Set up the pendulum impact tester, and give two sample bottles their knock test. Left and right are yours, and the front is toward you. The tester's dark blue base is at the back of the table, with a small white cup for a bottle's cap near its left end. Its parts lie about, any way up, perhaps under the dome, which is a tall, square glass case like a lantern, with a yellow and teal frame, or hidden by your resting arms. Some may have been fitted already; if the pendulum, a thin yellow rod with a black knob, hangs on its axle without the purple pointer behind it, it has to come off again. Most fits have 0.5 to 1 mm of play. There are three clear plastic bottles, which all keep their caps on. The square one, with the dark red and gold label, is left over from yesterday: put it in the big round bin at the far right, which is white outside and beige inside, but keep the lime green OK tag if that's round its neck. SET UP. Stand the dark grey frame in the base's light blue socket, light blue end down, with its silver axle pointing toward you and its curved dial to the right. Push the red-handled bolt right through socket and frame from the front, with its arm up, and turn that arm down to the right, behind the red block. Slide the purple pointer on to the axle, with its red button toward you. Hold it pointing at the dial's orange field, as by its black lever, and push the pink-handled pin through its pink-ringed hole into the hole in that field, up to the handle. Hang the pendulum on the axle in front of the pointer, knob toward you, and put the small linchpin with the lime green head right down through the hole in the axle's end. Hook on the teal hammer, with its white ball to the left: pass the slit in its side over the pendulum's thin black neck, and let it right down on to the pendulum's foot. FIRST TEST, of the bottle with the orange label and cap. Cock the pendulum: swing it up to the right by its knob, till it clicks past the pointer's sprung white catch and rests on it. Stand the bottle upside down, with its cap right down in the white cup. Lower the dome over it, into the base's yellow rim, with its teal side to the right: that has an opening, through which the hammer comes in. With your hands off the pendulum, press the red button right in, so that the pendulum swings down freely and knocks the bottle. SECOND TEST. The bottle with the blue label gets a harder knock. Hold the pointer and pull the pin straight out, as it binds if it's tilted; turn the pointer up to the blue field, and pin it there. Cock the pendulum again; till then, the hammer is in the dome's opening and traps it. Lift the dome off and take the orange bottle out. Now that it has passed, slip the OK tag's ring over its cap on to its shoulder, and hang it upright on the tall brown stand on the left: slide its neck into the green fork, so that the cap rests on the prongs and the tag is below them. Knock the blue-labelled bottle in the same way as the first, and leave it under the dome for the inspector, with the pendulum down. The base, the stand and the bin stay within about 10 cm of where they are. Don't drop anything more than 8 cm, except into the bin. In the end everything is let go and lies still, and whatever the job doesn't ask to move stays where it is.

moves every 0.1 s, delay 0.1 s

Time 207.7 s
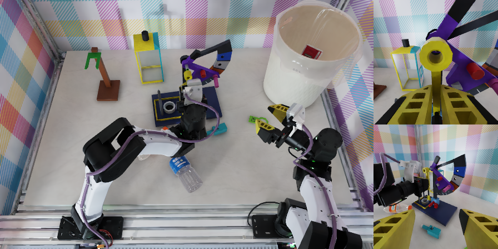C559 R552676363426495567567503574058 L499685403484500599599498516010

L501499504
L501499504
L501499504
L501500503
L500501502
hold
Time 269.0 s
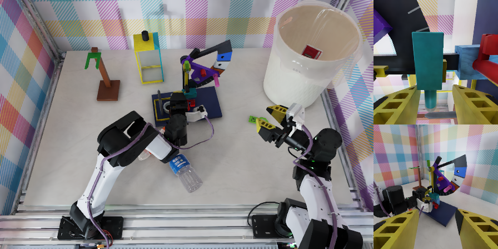C559 R552676363426494567567502575040 L489713409496503600500600497041

L503475470503499498500
R494502503500503498500 L500463468503499496500
R489504506501506496500 L495453471504498493500
R487505507502507495500 L491452478504497492500
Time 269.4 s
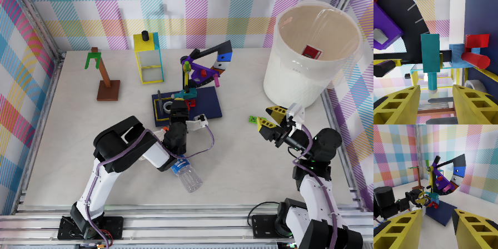C559 R551677363426495568568503574039 L491708399500503600500600497041

R484506510503510493500 L487453482504498490500
R483509515504514492500 L484459482502500490500
R480511517504516491500 L482461481501501490500
R490508515504515492500 L488469486501501492500
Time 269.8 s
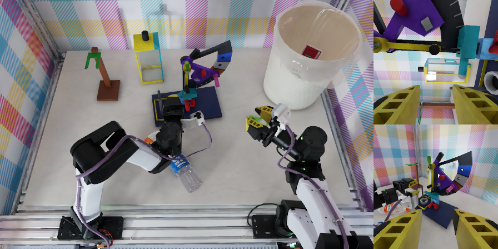C559 R541679365429498571571497571039 L486694393500500600510599500041

R493508519504517491500 L488470486501503490500
R489509520505518491500 L485473484500505488500
R481510520506518490500 L480470481500507487500
R478506523509521489500 L478465482501509482500
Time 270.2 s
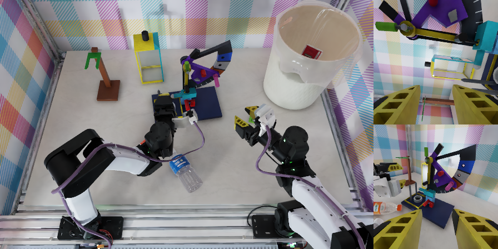C559 R534686369437506577577491563039 L481685388504499600521598500041

R479499527512524488500 L477468484501510480500
R486486524515522492500 L480480489500508484500
R486475527518523493500 L483487491499509485500
R482468530520523495500 L485490492498511484500
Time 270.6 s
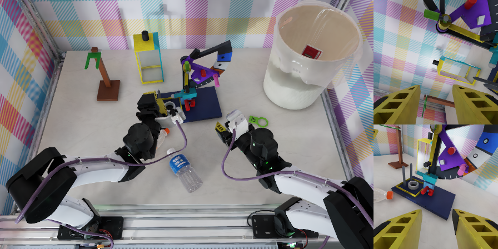C559 R526697373451517586582476551039 L474675383512496599539592499041

R480468525518519497500 L486492493498510486500
R478472524517520497500 L487490494499511483500
R478474525517521496500 L489491495499512482500
R478475522515518498500 L491494497499511485500
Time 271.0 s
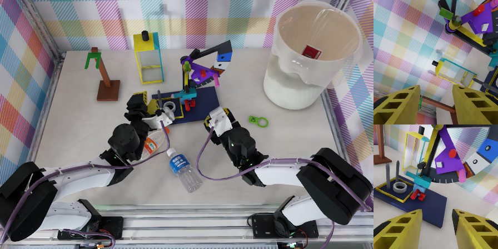C559 R517699380466514593585462536039 L469673381520495598553585493041

R477480520514518497500 L492492498499511484500
R476481520514520496500 L493491500499513482500
R476483517512517497500 L493492500499511484500
R475487519511517496500 L492492500499512483500
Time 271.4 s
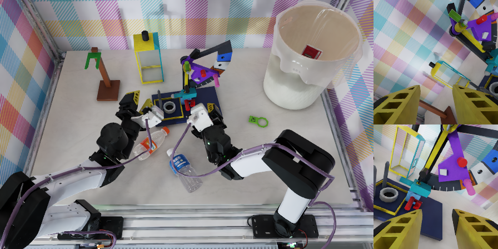C559 R507700386481509598584450521039 L465673382528494596564575486041

R476488522511517496500 L493491500499514482500
R478489520510514498500 L493491500499513485500
R483490520507510499500 L493488498499514483500
R489488523506508500500 L492485496499517480500
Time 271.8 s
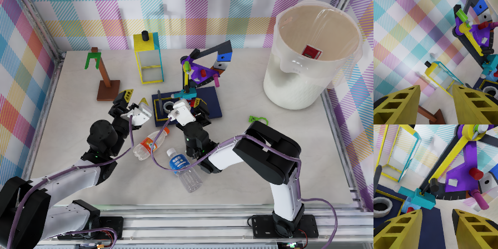C559 R501702393495504600582443507039 L461674383536494593573564476041

R491486519505505502500 L487486494498518479500
R494491511504503502500 L487486492497520478500
R499495505503502501500 L489483486498522478500
R498496504502501501500 L490481482498523478500
